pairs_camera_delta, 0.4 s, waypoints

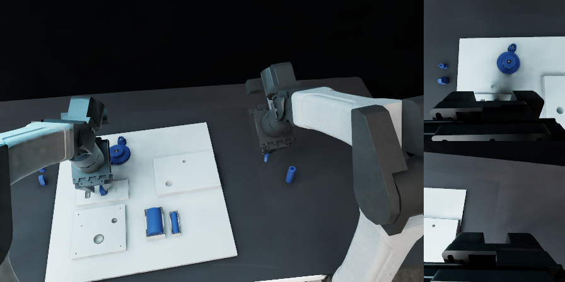R 130 25 829, -13 19 97, 97 -17 16, 10. L -256 108 795, -12 30 95, 98 -11 16, 24. Camera 707, 0 -65 -76

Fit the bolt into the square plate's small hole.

R: position x=-87 y=+2 z=-49 rotation rx=+3.9 ry=-8.3 rz=-7.9 grip=-10 | L: position x=+0 y=-26 z=-33 rotation rx=-0.7 ry=+2.3 rz=-0.7 grip=-1
